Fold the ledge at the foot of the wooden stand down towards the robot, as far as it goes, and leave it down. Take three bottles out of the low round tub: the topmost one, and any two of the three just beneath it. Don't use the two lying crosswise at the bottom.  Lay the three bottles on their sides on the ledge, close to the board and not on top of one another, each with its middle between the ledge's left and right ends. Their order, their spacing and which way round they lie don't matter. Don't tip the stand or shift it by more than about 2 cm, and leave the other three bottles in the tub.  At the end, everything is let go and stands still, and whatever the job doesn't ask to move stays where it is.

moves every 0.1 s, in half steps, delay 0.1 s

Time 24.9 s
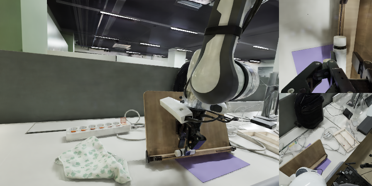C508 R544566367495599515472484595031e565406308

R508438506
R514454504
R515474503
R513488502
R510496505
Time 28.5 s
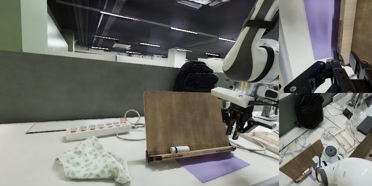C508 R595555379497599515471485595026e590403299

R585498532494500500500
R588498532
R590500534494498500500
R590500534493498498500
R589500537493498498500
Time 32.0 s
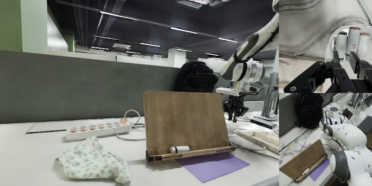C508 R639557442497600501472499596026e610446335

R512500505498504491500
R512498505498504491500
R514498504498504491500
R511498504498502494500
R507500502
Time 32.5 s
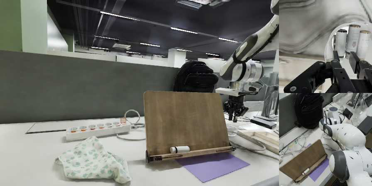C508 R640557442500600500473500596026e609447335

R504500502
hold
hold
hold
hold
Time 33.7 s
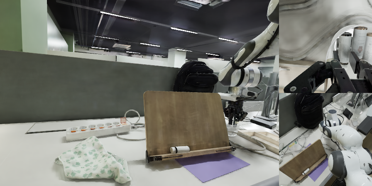C508 R640565441500600497477503597026e609451337

R505522512506500498500
R503516510506500498500
R502516509506500498500
R502520509506500498500
R502524509506500498500
R502528509506500498500
R502530509507500499500
R502532509506500500500
R502532509506502500474
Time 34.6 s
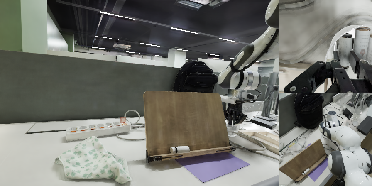C508 R640568441500600497477503597026e609453338

R502532509506502500474
R501530507506500500476
R501528504504500499480
R501504504504500499480
R501480504504500499480
R501454504
R501426502
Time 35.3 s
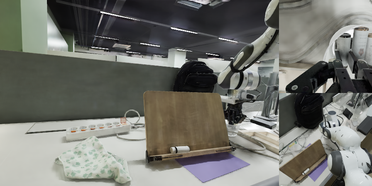C508 R640568442501600498477502597020e609453338

R499404498
R495394491
R490420485
R484452482
R480480480500500506490
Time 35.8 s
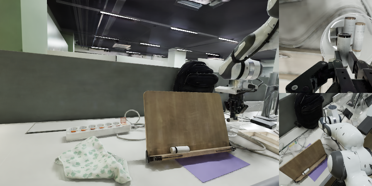C508 R642554445503600500477501597020e608447336

R480496480499500508490
R482498482501502507490
R484494485501502507490
R487494488
R492496494
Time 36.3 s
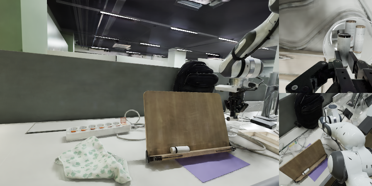C508 R641552443502600499478501597020e608445335

R497500497
R498504501
R501506504
R502504506
R502502506
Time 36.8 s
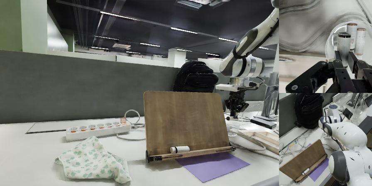C508 R640552441500600499478501598020e608443334

R502502506
R501502504
R501502504
R501502504
R501502504
R503500476
R504498449
R506496421
R506490403
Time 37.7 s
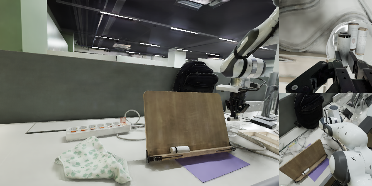C508 R640553440500600500478500597020e609441333

R503484392500498500490
R497480389503496500490
R492480386504496502490
R488482384504496502490
R479484384504496502490
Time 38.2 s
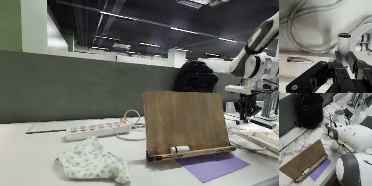C508 R643552425500600502477498597020e610429324

R473486386506496500490
R463486389506496500490
R456486393
R447486401506498500490
R439486407506498500490
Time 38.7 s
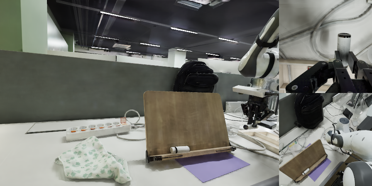C508 R640552409498600506475494597020e608419314

R431488417506496500490
R428490422506496500490
R424490430507496499490
R423492435507498499490
R421492441507498499490
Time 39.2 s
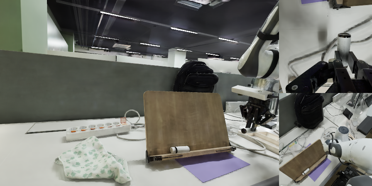C508 R626552396496599510473489596020e602410306

R421492444504498499490
R422492449504496499490
R420492453506498498490
R421492457507498499490
R418492460507498499490
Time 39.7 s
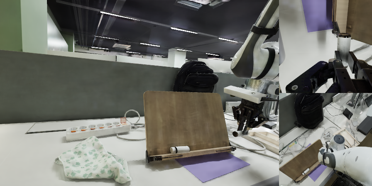C508 R611553387495599514471485595020e596406302

R418492463
R419494464
R419494467
R416494469
R414494474
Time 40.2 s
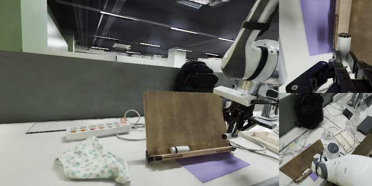C508 R595554381494599516469483594020e590403300

R413494475
R414494476
R412494478
R414494479
R414496479
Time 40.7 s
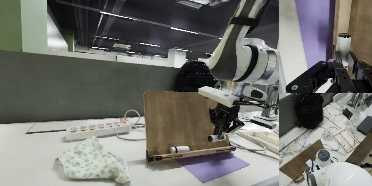C508 R578555377494599516470483594020e583402300

R441514495
R466532513
R487542519
R495552522
R496548520
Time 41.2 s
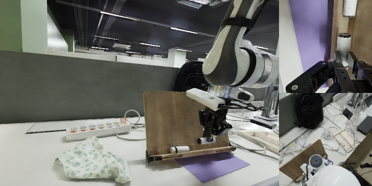C508 R569558375496599516470483594020e579403302

R496542520
R494534518
R495526515
R496518514500502500514
R495512512500502500510
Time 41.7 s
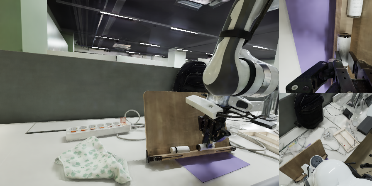C508 R569564375495599516470483594020e579406309

R498498510500502500510
R498486507500500500505
R500458500
R503432495
R507438489
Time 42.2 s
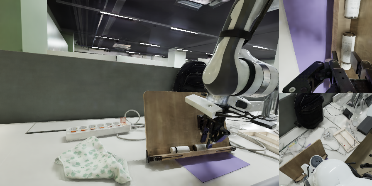C508 R568563376494598517471482594030e580406308

R513454484
R511476482496500495500
R504490483495500497500
R502496487495500497500
R502498490
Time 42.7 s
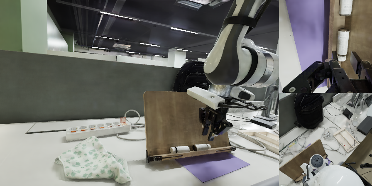C508 R569556376495598518471481594030e580402301

R500496494
R500496497
R497496500
hold
hold
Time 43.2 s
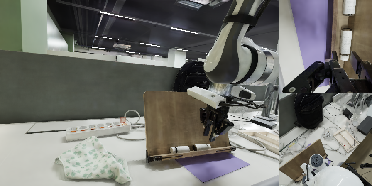C508 R570556375496599516471483594030e579402300

hold
hold
hold
R504502502
R504502502
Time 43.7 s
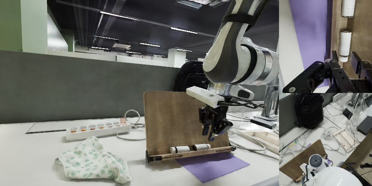C508 R569556375496599516471483594030e579402300

hold
hold
hold
hold
R525500508
